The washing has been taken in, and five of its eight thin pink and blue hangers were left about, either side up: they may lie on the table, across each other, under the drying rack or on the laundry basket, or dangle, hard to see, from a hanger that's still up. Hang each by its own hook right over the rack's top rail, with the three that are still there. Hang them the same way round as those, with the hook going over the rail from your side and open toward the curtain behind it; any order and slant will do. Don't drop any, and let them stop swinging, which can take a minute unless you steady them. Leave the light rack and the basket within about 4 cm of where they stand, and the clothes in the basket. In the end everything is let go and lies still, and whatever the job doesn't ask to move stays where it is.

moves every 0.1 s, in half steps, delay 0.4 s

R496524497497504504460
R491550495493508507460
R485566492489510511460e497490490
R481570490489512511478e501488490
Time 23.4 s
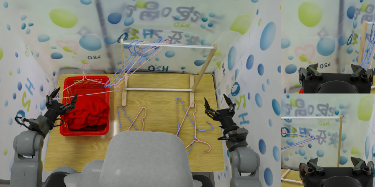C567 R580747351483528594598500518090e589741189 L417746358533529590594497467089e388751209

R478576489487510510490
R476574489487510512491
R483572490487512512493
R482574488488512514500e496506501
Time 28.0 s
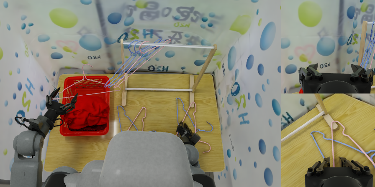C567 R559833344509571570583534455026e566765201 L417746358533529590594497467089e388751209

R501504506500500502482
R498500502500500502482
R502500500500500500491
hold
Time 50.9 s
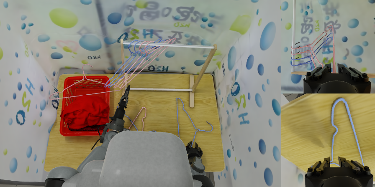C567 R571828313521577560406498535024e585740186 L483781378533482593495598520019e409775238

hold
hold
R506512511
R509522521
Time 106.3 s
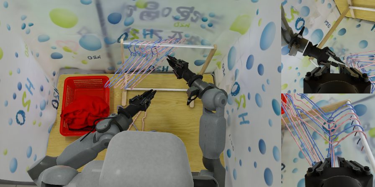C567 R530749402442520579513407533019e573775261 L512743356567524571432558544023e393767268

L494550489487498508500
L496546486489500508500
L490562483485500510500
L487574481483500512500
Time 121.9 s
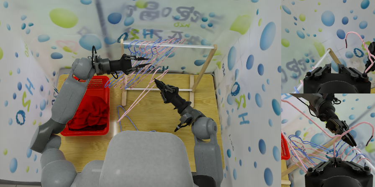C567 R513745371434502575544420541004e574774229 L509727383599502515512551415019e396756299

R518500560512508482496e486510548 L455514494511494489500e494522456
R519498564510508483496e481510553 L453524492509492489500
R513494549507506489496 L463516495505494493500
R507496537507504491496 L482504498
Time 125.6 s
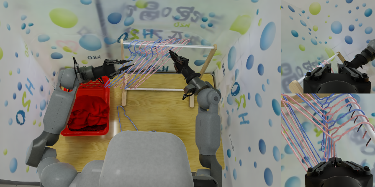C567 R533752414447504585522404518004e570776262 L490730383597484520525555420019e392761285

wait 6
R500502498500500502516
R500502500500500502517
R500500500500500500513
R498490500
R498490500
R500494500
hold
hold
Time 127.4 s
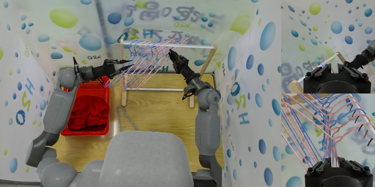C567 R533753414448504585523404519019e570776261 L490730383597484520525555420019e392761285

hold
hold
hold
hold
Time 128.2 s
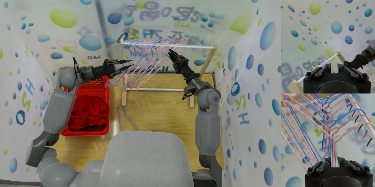C567 R533753414448504585523404519019e570776261 L490730383597484520525555420019e392761285

hold
hold
hold
hold
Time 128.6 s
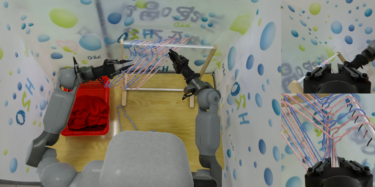C567 R533753414448504585523404519019e570776261 L490730383597484520525555420019e392761285

hold
hold
hold
hold
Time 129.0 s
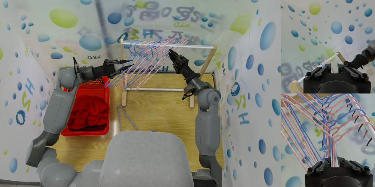C567 R533753414448504585523404519019e570776261 L490730383597484520526555420019e392761285

hold
hold
hold
hold
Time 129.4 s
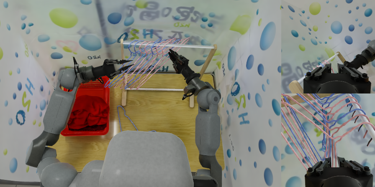C567 R533753414448504585523404519019e570776261 L490730383597484520526555420019e392761285

hold
hold
hold
hold
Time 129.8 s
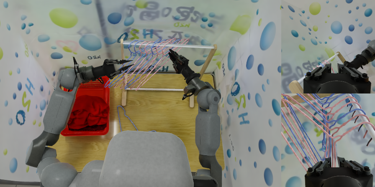C567 R533753414448504585523404519019e570776261 L490730383597484520526555420019e392761285

hold
hold
hold
hold
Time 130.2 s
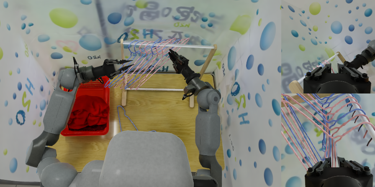C567 R533753414448504585523404519019e570776261 L490730383597484520526555420019e392761286

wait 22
R511498478 L518508498499506506500
R525498458 L536514495500512512500
R531498443496500503500 L549520489497518521500
R526494438495500507500 L552524485495520527500
R510476438494498513500 L542516484497516525500
R496468440488496518500e516496455 L532516484497514523500
R492460443488496520500e515496460 L526516482497512523500
R492460443490496519500 L526516480497512523500
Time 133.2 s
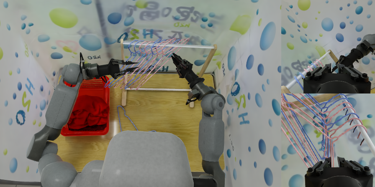C567 R537751405447503585525405519019e573776254 L497733381599496510511556418019e393758292

R490460443490496519500 L527518472499512524500
R492466453490496517500 L523514475499510522500
R497484476495498509500 L526520464499512526505
R501500494 L530530456502514532505e493458535
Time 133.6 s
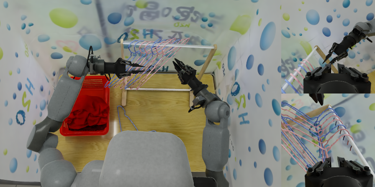C567 R537743393444502583537411527019e575775246 L503736377599514500493554416019e394753301

R500506498 L533536447504514532500e490458532
R500504498 L527544448504512532500
L521534461503508522500
L521532461505508520500
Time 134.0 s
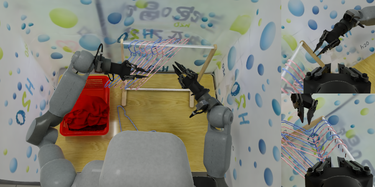C567 R536737386442500582545416532019e575775241 L508741371594532492476550417021e394748306

L520544455507508523500e492470517
L524540450507508521500e490466519
L512546454507508523500
L512552452507508523500
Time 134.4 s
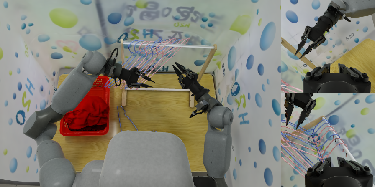C567 R536737386442500582545416532019e575775241 L513748363585550488461547421023e394742311

L515554446507508521500
L511532464504506512500
L505532465504506512500e496476513
L499548462507506519500e494472515
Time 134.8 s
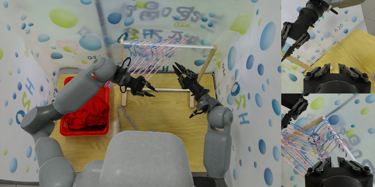C567 R536737386442500582545417532019e575775241 L516757354575564487450543425023e393737315

L499558448509510523500
L503534463506508511500
L497534464504508512500
L489550461506510517500e501484510
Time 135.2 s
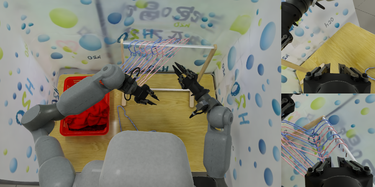C567 R536737386442500582545417532019e575775241 L518764348569572487444541428023e393735316

L491558449507512519500e504480514
L494534469506508511500
L490534469504508512500
L481546466506510515500
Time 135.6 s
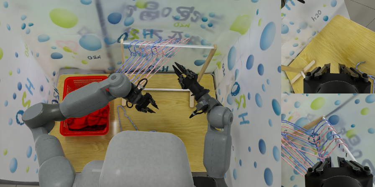C567 R536737386442500582545417532019e575775241 L517773341559580488436537433023e394734318

L478556453506514517500
L486536468504510512500e502480512
L482534470504510512500e500476514
L470544472508512515500
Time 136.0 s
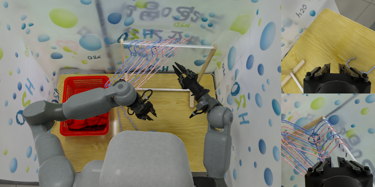C567 R536737386442500582545417532019e575775241 L514782333549586488428532439023e395731320

L466556458506514517500
L480534470504508512500
L476532473504510512500e506482511
L462544473506514515500e506478515
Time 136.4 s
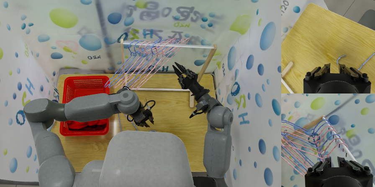C567 R536737386442500582545417532019e575775241 L510793326538592488419526447023e396728322

L455552468505516520500
L473530477502510512500
L471528480504510512500
L455538480506512515500e508480513
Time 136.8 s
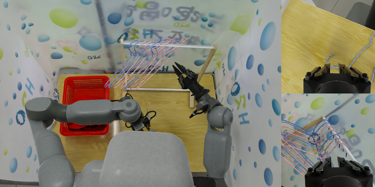C567 R536737386442500582545417532019e575775241 L503801320527596490413520455023e396727323

L447546469505514520500e510478515
L466528484504510512500
L465528482503508510500
L453536484506510511500
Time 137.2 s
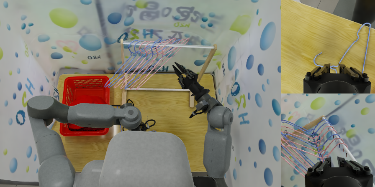C567 R536737386442500582545417532019e575775241 L496809316516598491408512463023e397725324

L450538474504510512500e496486503
L463528481501508508500e499484506
L470522490503506504500
L475522491504504501500
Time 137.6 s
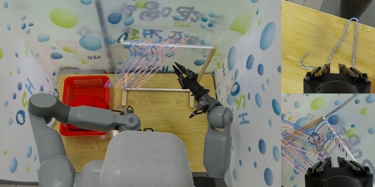C567 R536737386442500582545417532019e575775241 L488816313507600494405505470023e398722326

L476522487502504502500
L482518486502502502500
L485514490
L487512490500502502500
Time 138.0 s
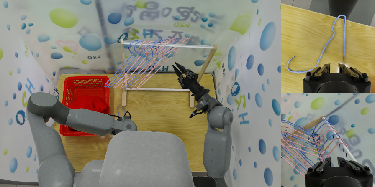C567 R536737386442500582545417532019e575775241 L480821310502600496403501475023e397721326

L489510493e500496502
L489510491502502502500
L489510495
L493508493
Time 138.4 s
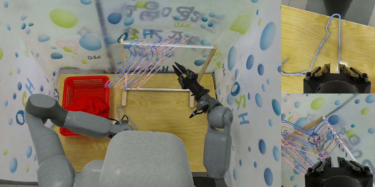C567 R536737386442500582545417532019e575775241 L477824308501600498403501476023e395721325

L496504497
L497502496
hold
hold
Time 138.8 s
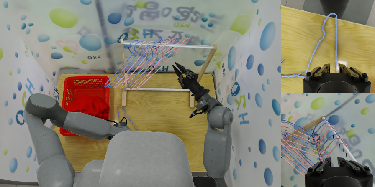C567 R536737386442500582545417532019e575775241 L475826307500600499403500477023e395721325

L496520499
L496534499
L492536499500502502500
L494528501
L496522499
L496514501e497518490
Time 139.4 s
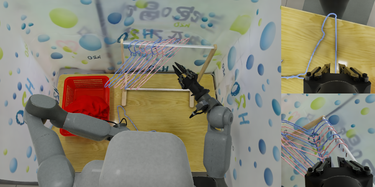C567 R536737386442500582545417532019e575775241 L474829307501600499403500477023e395722324

L498514500500500500494e497518490
L500514502500498500494
L501516504
L500514502
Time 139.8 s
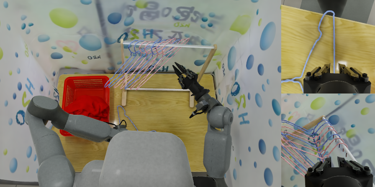C567 R536737386442500582545417532019e575775241 L473834306500600499402500478023e395724323

L498512500
L500510500
L500506502
L500506502e499510494
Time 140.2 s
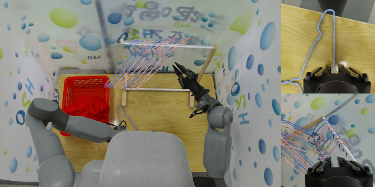C567 R536737386442500582545417532019e575775241 L473836306500600499402500478018e395726322

L500506502e497510494
L500504502
L500504502
L500506502
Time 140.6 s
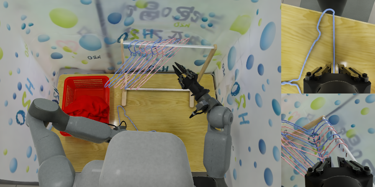C567 R536737386442500582545417532019e575775241 L473837306500600499402500478018e395727322

L500506502
L500504502
L500504502
L500506502
L500506502
L500504502
L500504502
L500506502500500500482
L500506502500500500482
L500504502500500500490
hold
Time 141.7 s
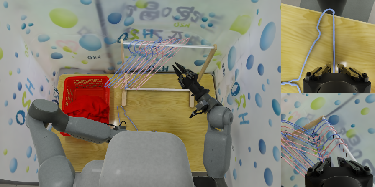C567 R536737386442500582545417532019e575775241 L473837306500600499402500478018e395728321

hold
hold
hold
hold
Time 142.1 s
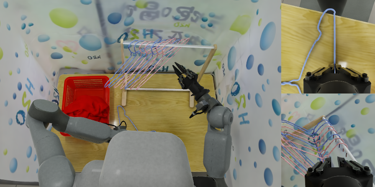C567 R536737386442500582545417532019e575775241 L473838306500600499402500478004e395728321

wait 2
L495486509
L490468517
L492456527
L496454529
L502458528
L508458527502504500496
L519468536508516499496
L528478545514526498496
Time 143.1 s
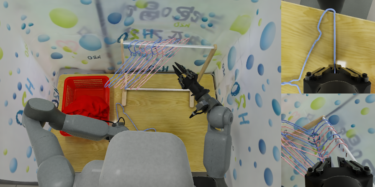C567 R536737386442500582545417532019e575775241 L471833309500600499402499478004e392725321

L533480550516530502496
L531480554516532502496
L532478556518532502496
L529478555519532504496
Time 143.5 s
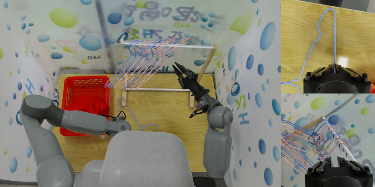C567 R536737386442500582545417532019e575775241 L474825317500600503401501486004e393719324

L533476552519532504496
L533476554521532503496
L535476552519532506496
L535474550519530506496e543464522
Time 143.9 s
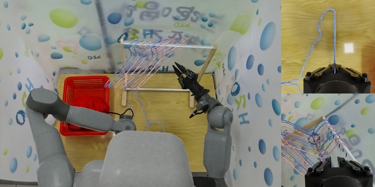C567 R536737386442500582545417532019e575775241 L480821328501599515400500509004e399715329

R498524488497500492500 L537470554521530505496
R495546476494500485500 L535470550521530507496
R494560467491500479510 L530474542519524506496
R493564463491500477510 L525478537517520506496
